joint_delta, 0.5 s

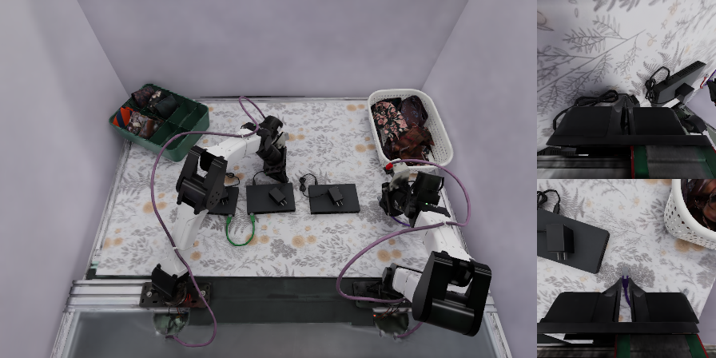R joints -17 64 27 -13 -25 -27, 269 -324 56, 68 25 -69, 34 -94 0, 11. L joints -31 137 109 -47 24 -26, 376 -17 15, 1 -48 -88, -15 -87 47, 0. Camera -188 19 950, 52 2 -85, 0 -100 -2

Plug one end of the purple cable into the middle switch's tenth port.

R703273446359674706489 L501497496506500500500
